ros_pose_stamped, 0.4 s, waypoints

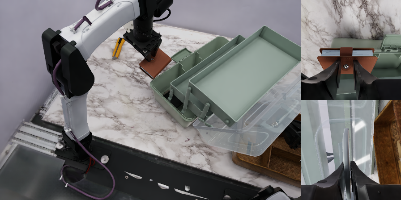R 263 -316 153, 87 46 -17, -12 -15 -98, 7. L 355 161 206, 25 16 -96, 90 -41 16, 19. Camera -119 0 714, 49 16 -85, 30 -95 -1
right_pose: {position: {x: 0.2632, y: -0.3159, z: 0.1534}, orientation: {x: -0.671, y: 0.370, z: -0.351, w: 0.538}}
right_gripper: {position: 0.0073}
left_pose: {position: {x: 0.3547, y: 0.1606, z: 0.2059}, orientation: {x: 0.825, y: 0.545, z: 0.150, w: 0.000}}
left_gripper: {position: 0.0194}

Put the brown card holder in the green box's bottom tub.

right_pose: {position: {x: 0.2630, y: -0.3157, z: 0.1533}, orientation: {x: -0.671, y: 0.370, z: -0.350, w: 0.539}}
right_gripper: {position: 0.0000}
left_pose: {position: {x: 0.3739, y: 0.1232, z: 0.1893}, orientation: {x: 0.852, y: 0.480, z: 0.205, w: -0.038}}
left_gripper: {position: 0.0087}
